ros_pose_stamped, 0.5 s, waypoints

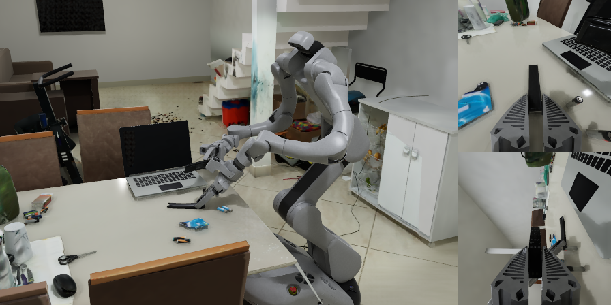R 466 -21 142, 62 78 0, 1 0 -100, 34. L 538 115 19, 61 -28 -74, -42 -91 0, 35. Camera 972 1692 843, -32 -88 -34, -94 34 0
right_pose: {position: {x: 0.4660, y: -0.0209, z: 0.1416}, orientation: {x: -0.667, y: 0.229, z: -0.235, w: 0.669}}
right_gripper: {position: 0.0340}
left_pose: {position: {x: 0.5381, y: 0.1146, z: 0.0191}, orientation: {x: 0.912, y: -0.200, z: 0.349, w: 0.077}}
left_gripper: {position: 0.0349}

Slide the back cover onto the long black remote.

right_pose: {position: {x: 0.4658, y: -0.0207, z: 0.1416}, orientation: {x: -0.667, y: 0.229, z: -0.235, w: 0.669}}
right_gripper: {position: 0.0000}
left_pose: {position: {x: 0.5407, y: 0.1162, z: 0.0293}, orientation: {x: 0.912, y: -0.198, z: 0.350, w: 0.075}}
left_gripper: {position: 0.0000}
